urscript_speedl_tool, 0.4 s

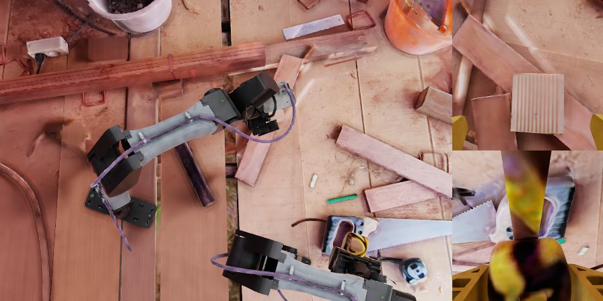R 313 973 -63, 19 91 38, -95 7 32, 53. L 110 950 328, 50 80 33, 32 19 -93, 90. Camera 1097, 0 98 21, 100 0 0

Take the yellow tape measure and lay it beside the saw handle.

speedl(in_tool([0.097, -0.074, 0.061, 0.25, 0.10, 0.71]), a=5) # right
rq_move(224) # right
speedl(in_tool([0.000, 0.001, 0.000, 0.00, 0.01, -0.02]), a=5) # left
rq_move(9) # left
